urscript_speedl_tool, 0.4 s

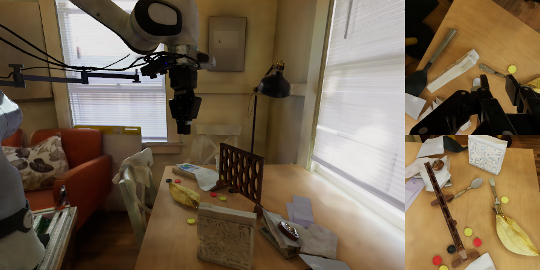R -51 114 555, 1 99 -15, -60 12 79, 27. Camera 496, 0 23 97, 100 -1 0

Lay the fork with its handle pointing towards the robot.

speedl(in_tool([-0.071, 0.037, 0.105, 0.04, 0.02, -0.48]), a=5)
rq_move(176)
